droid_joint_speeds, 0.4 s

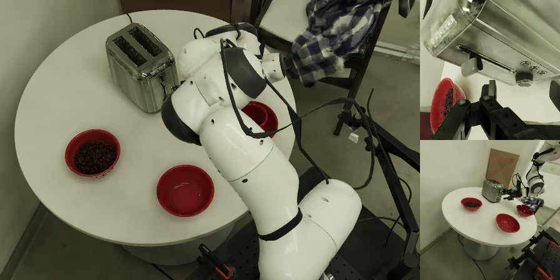R joints 8 54 -45 -112 113 98 99, 625 -192 94, 67 54 -50, -4 -64 -76, 64. Camera -110 361 1295, 39 -35 -85, -68 -73 -1

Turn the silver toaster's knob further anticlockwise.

[0.01, 0.01, -0.01, 0.00, -0.01, 0.00, 0.02, 0.28]
